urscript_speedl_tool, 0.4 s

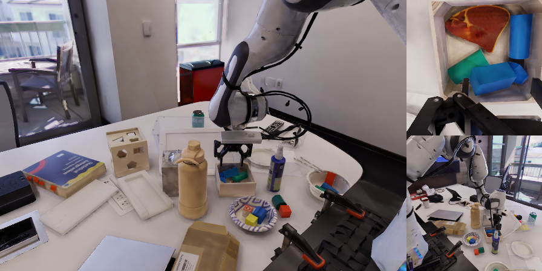R 119 563 826, 0 100 -2, -100 0 -4, 74. Camera 639, 1 47 88, 100 -2 0

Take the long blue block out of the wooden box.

speedl(in_tool([0.001, -0.002, 0.033, 0.00, 0.00, -0.04]), a=5)
rq_move(40)
